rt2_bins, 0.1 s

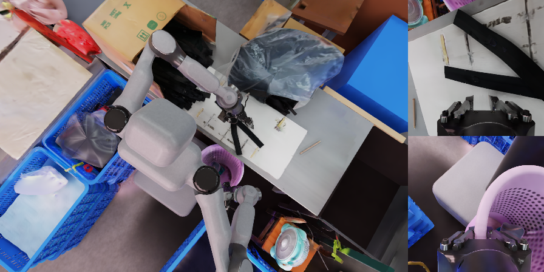R 5 -289 -93, -14 37 -92, 76 63 14, 14. L 368 -247 26, 5 -57 -82, 19 81 -55, 26. Camera -9 -201 1372, 14 10 -98, 56 -83 0

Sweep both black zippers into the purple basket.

0 128 128 128 128 128 128 255 120 128 128 127 129 123 176
